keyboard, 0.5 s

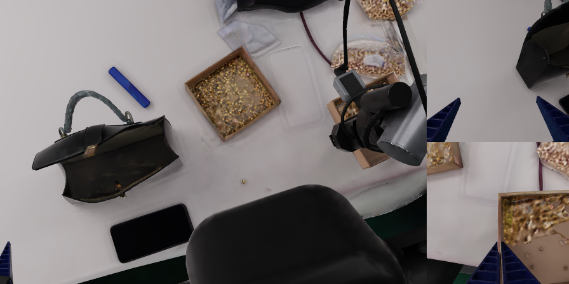R 261 1002 185, -15 97 17, 89 6 46, 5. L -401 898 -29, 8 59 81, 100 -2 -9, 103. Camera 1096, 0 99 16, 100 0 0

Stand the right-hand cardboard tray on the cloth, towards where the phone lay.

R> a68 r7 s14 e6 l3 x5
